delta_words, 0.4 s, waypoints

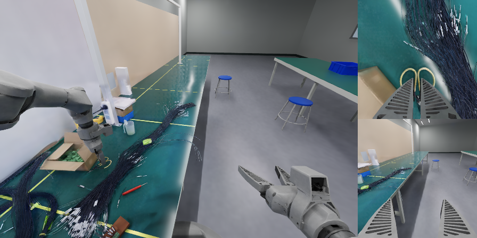R 273 411 333, -2 37 93, 100 3 1, 119. L -413 597 536, 0 100 0, 74 0 -67, 14. Base. Camera 639, 0 52 85, 100 1 0

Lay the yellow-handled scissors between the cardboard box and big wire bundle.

R right 0 tipaway 0 L left 1 down 13 near 1 tipaway 0 close 4 B500500500
